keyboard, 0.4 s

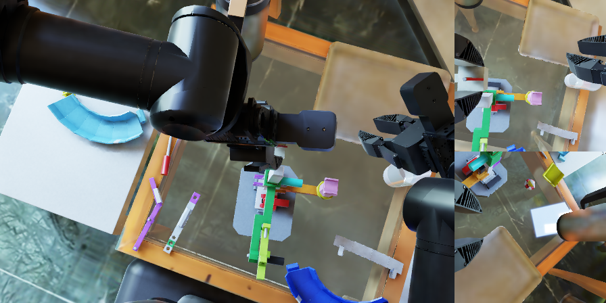R 253 841 196, -38 85 36, 79 9 61, 30. L 78 808 162, 34 94 4, -10 8 -99, 30. Camera 1086, 0 98 19, 100 0 0

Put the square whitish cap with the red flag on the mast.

L> a4 r3 s5 x30
